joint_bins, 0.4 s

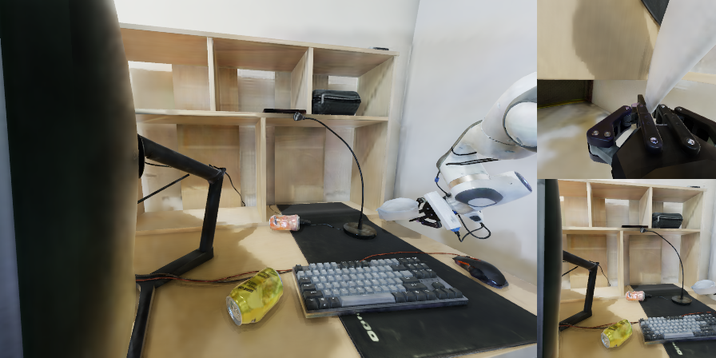R joints -17 69 -22 -64 100 138 -21, 786 -373 38, 77 17 -62, 60 14 79, 15. Camera 128 383 340, 97 -16 -16, -16 -99 0

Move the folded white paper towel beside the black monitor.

134 94 126 93 121 127 126 0
